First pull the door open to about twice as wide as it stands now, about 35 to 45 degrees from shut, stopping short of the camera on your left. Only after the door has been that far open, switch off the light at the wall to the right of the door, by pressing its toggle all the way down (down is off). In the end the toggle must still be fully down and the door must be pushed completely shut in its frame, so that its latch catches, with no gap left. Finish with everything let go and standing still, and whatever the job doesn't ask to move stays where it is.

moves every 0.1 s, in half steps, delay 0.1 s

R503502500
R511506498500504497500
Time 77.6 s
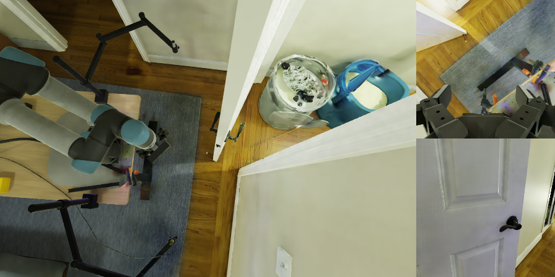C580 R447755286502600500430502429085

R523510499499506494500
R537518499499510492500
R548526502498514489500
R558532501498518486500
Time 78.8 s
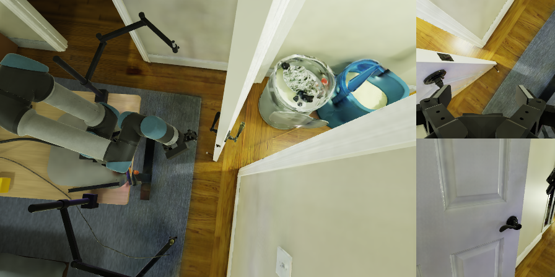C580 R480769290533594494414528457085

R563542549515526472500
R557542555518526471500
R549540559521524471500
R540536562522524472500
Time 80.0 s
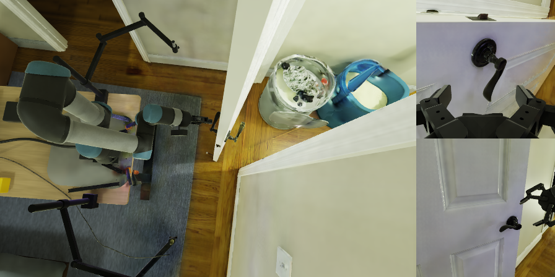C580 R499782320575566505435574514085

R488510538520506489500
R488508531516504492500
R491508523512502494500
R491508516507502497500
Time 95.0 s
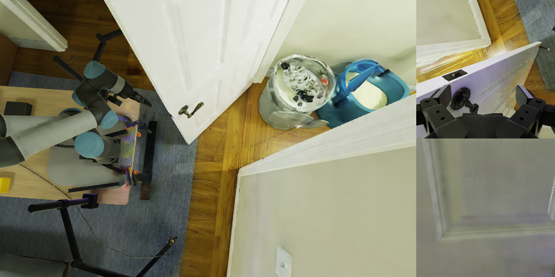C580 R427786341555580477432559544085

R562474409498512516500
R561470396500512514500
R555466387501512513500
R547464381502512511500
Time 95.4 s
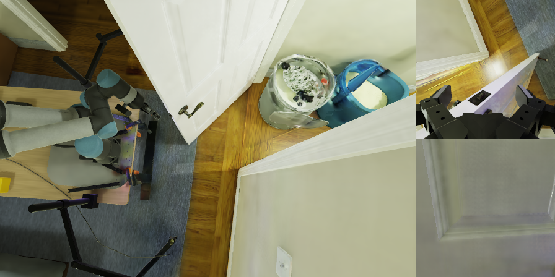C580 R438782325545585473430552548085

R537462382503512510500
R528464387504510508500
R520466399504508505500
R511470415502506504500
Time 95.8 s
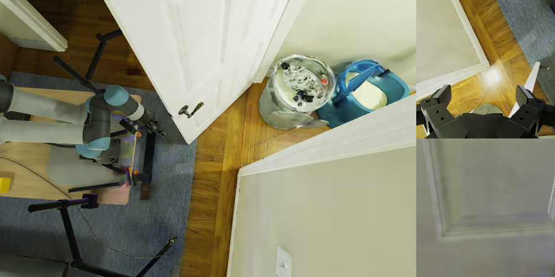C580 R444776304537588472430547554085

R504474435
R503482458
R502490480
R502494494
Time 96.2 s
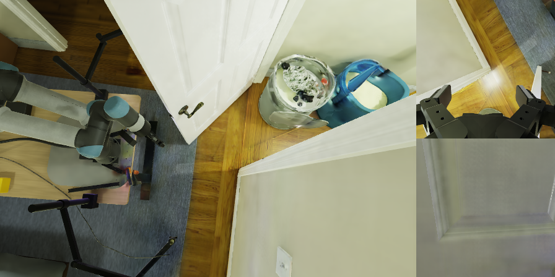C580 R445773293535589472430545555085

R501494498
R501496498
R501496498
R501496498
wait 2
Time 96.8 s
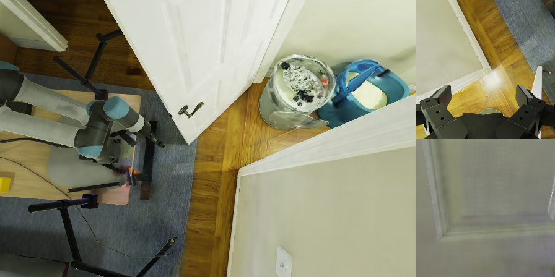C580 R445772293535589472430545555085

hold
R511490498501502498500
R540470492505500493500
R585440479506496487500
R631410463508490479500
R671384444507488473500
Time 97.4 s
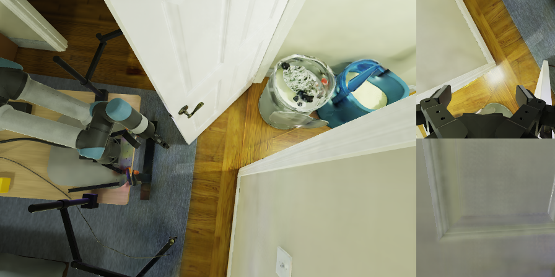C580 R454765291541588474432548556085

R700364418506484467500
R720352388504482463500
R729346355498478457500
R726348329492478455500
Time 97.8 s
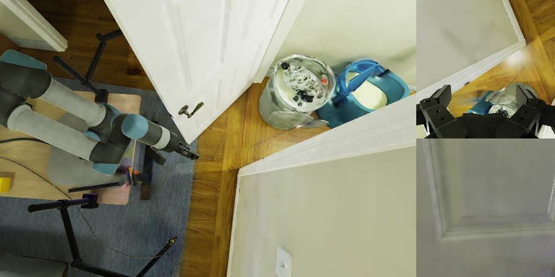C580 R491739274561577482438560550085

R639408382492486470500
R626416369488486472500
R628410338481482467500
R658388271473478459500
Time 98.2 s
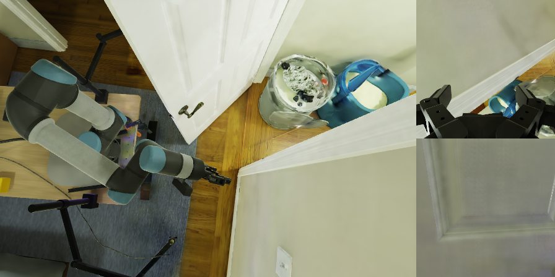C580 R521719249578561485449576540085

R622412278469478461500
R590434289468482465500
R561454313469484471500
R536472344473488479500
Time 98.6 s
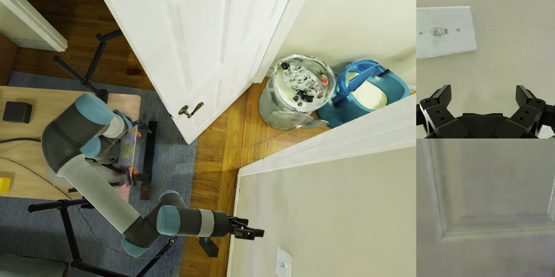C580 R542702209592537487466592517085

R518488383479490485500
R509498428487494491500
R503502468493498495500
R501504491
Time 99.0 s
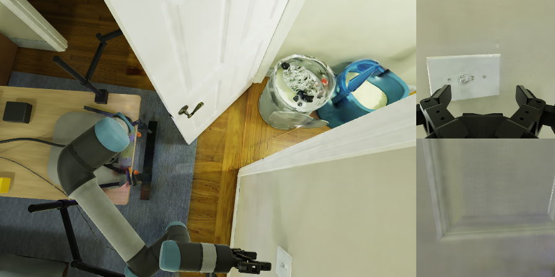C580 R546698189596526488474597503085

R501504498
R501504498
R501506498
R501504498
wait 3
R512504501
R524504500
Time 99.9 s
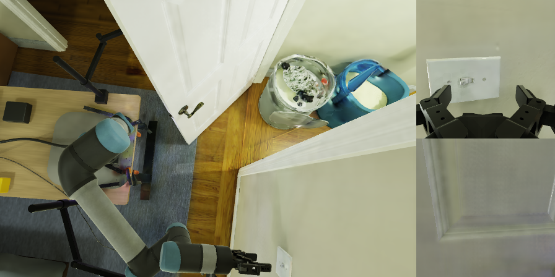C580 R546699189596526488474597503085

R530504502
R532502500
R532500500
R530502499
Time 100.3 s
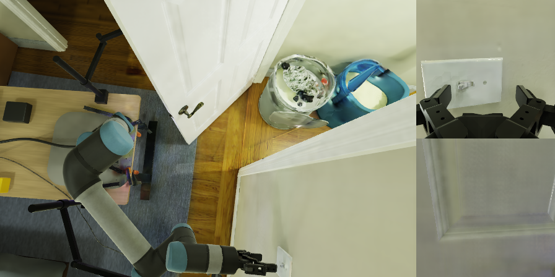C580 R551699188596526488474597503085

R526502501
R520506502
R515506503
R509510504
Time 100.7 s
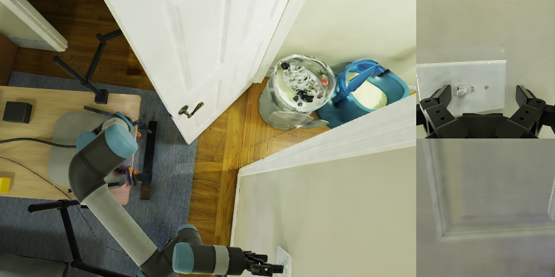C580 R555700187596526488474597503085

R505512503
R504514505
R504516505
R502516504
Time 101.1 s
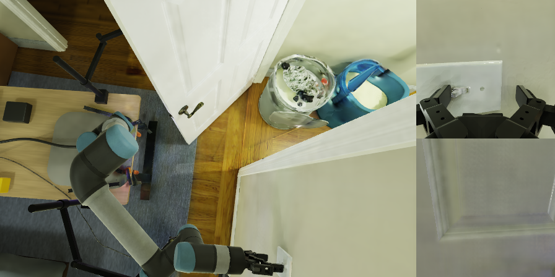C580 R555702187596526488474597503085

R502516504
R502516504
R502514504
R502512504
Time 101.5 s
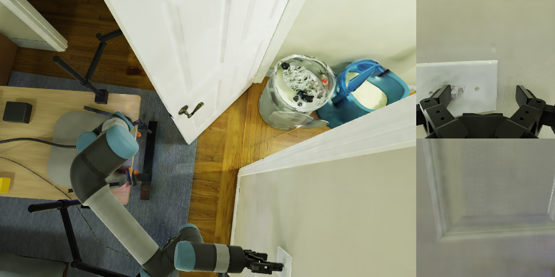C580 R555704188596526488475597503085

R502510504
R502506504
R502504504
R498502503
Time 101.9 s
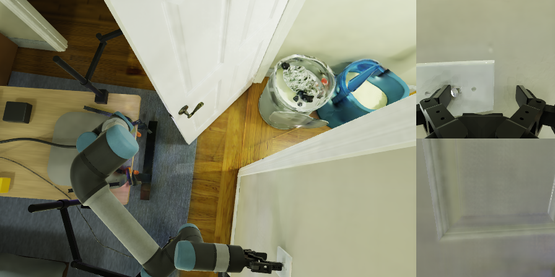C580 R555705188596526488474597503085

R495498504
R488488504
R482476505
R478470504
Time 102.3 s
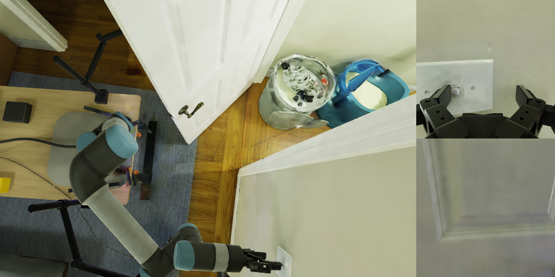C580 R554705188596526488474597503085

R477470506
R475470504
R475468504
R483476503
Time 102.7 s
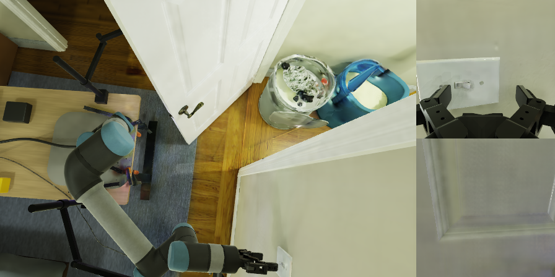C580 R551700188596526488474597503085

R490486503
R496494502
R496494502
R497492500
R497492500
R497494500
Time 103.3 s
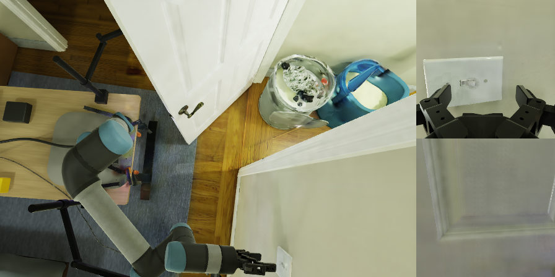C580 R549699189596526488474597503085

R497496500
hold
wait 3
R501496513503500502500
R500488552508502506500
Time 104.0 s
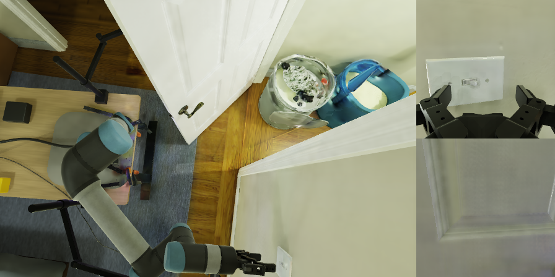C580 R549698189596526488474597503085

R496476607516506509500
R484468665522512513500
R463468709528516520500
R433476741529518525500
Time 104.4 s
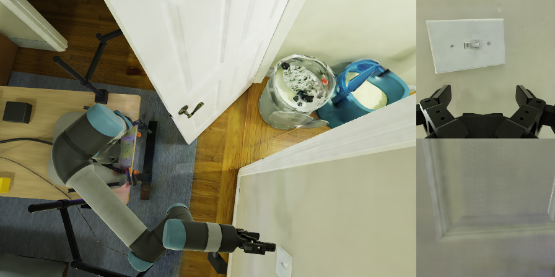C580 R547694209593534486468594515085

R395488757529522528500
R357502756525524530500
R321520744521526529500
R294536717515524528500
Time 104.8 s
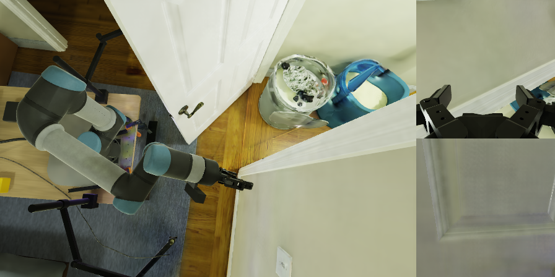C580 R526692255583552481456583536085

R281548683509524526500
R281554644506522523500
R298558607501520520500
R326554573497518515500
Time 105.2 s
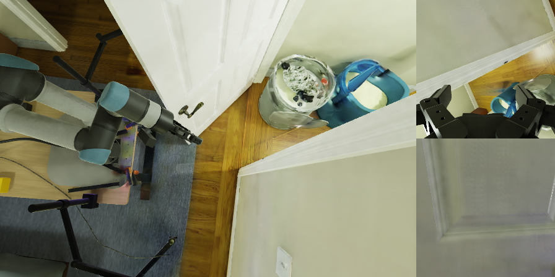C580 R487700287570566473450573547085

R369544544496512509500
R420528524498508506500
R466514510
R494506505
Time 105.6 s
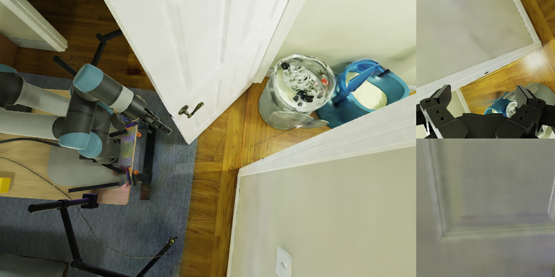C580 R465707295564569467450571550085

R500504503
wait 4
R497504508
R489506526499496502500
R476510554495492504500
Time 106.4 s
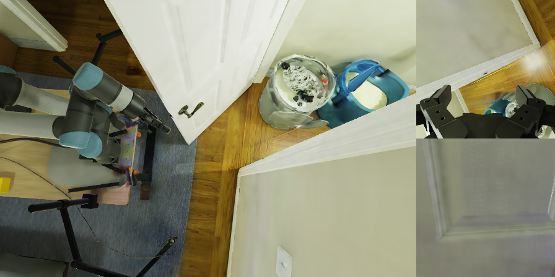C580 R464708296564570467449570550085

R462512578492488504500
R448514595492488504500
R435512603490486503500
R426508605487482501500
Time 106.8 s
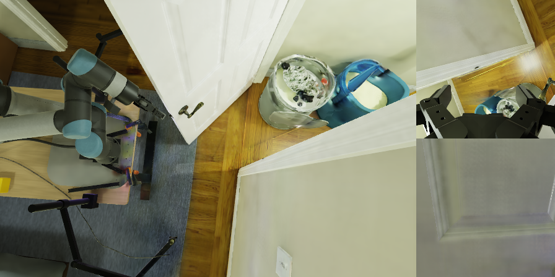C580 R457710310564570468444571543085

R421504598485480497500
R421500588486480495500
R424496574487482494500
R431494559489484492500
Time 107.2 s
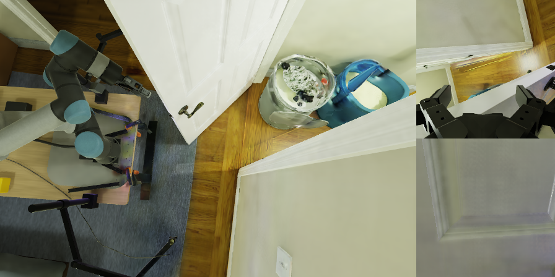C580 R443711328569566470441575530085

R447494544491488491500
R466494527496492495500
R486496510
R496498502
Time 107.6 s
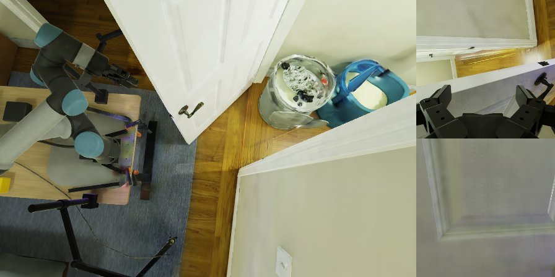C580 R434710335574562472442579522085

hold
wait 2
R509498509
R516498516
R524500522
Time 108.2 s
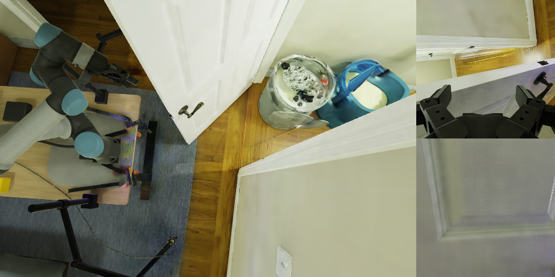C580 R434710336574562472442579522085

R524498522
R526498523
R523496523
R524498522
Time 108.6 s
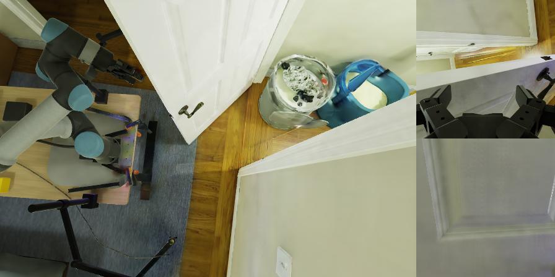C580 R439710340573562472442578522085

R524496522
R527498521
R527496521
R518498513
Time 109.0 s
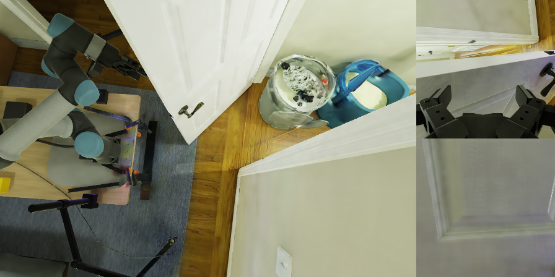C580 R443710344573562473442578522085

R521496508
R527498504
R534498500
R532498493
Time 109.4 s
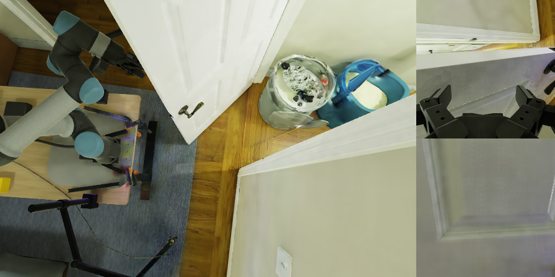C580 R447710346574562473442579522085

R522498493
R520498489500500497500
R522498486
R528500478
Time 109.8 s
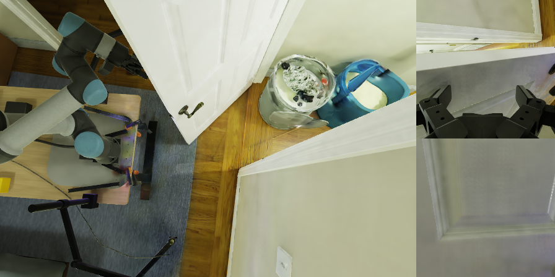C580 R451710344574561473443579521085

R528500478500500497500
R526502477498498496500
R526502477
R524502476498498496500
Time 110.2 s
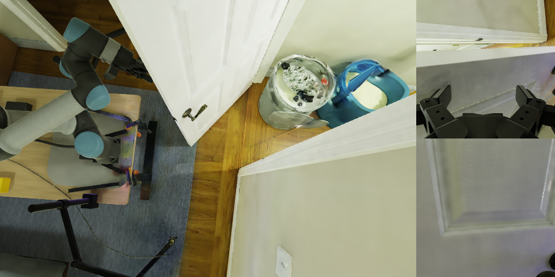C580 R456710340575560473444580520085

R526500477
R524500476
R521500481500500497500
R521502481
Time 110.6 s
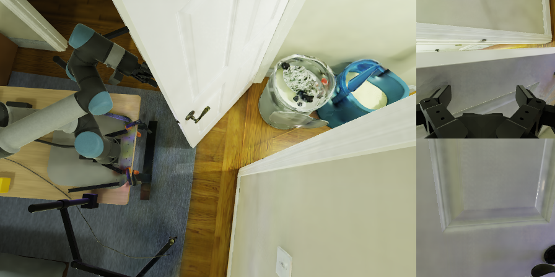C580 R460710336577558473445581519085

R523502482499498494500
R528502478
R527502480498498496500
R528502478498500496500
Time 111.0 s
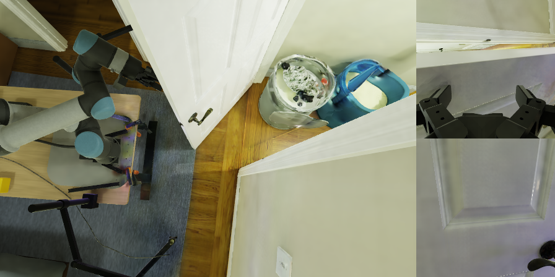C580 R464710333578556473447583518085

R528502478498498496500
R528502478499498494500
R521502483
R521504483
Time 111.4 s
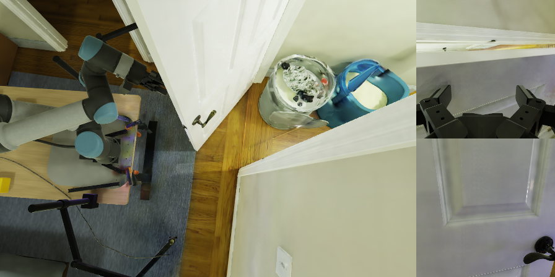C580 R469710329580553474450585517085

R524504483500500497500
R529502479498498496500
R529502479497498493500
R528502478
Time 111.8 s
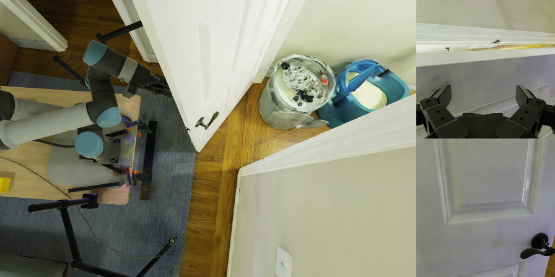C580 R473710326582551474452586516085

R528504478498498496500
R529504479498498496500
R524504483
R523504484499500494500
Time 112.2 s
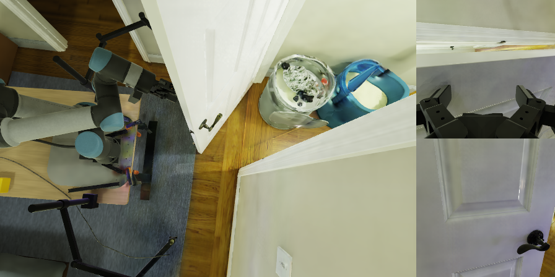C580 R478710323584548474454588514085

R524504483
R530504482499498494500
R531502480498498496500
R531502480497496493500
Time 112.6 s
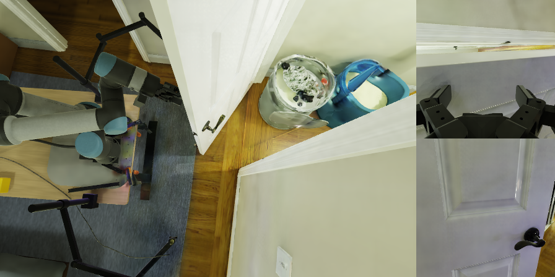C580 R483711320585545475457589513085

R529502479
R528502481499498494500
R523502484
R525502486499498494500
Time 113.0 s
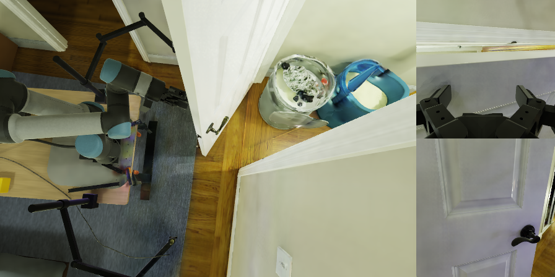C580 R488711317587542476459591512085

R528502485
R531502483497498493500
R530502482497498493500
R530502482497498493500
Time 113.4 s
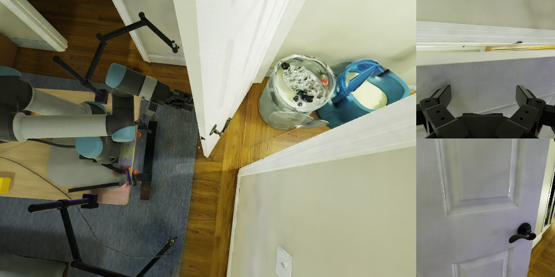C580 R492711315589539476462592510085

R530502482499498494500
R530502482
R526500484498498496500
R526500484498498496500
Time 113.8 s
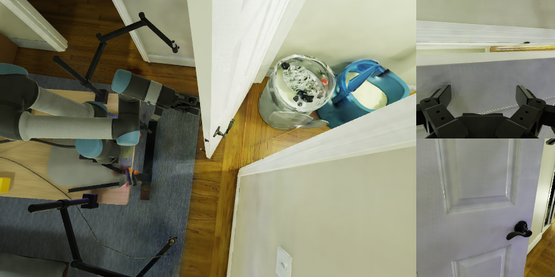C580 R497711312590536477465593509085

R528500485499498494500
R531502483499498494500
R531500483499498494500
R531500483497498493500
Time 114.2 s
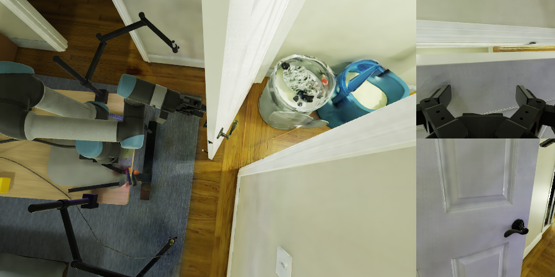C580 R502712309592533478468594508085

R531498483497498493500
R531498483497498493500
R526498487
R526498487499500494500
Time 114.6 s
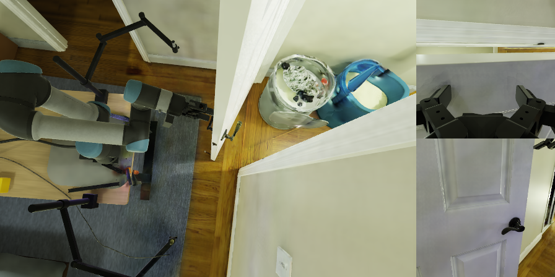C580 R508712307593529479471596506085

R529498486499498494500
R533498484500498493500
R533498484499498494500
R533498484499498494500
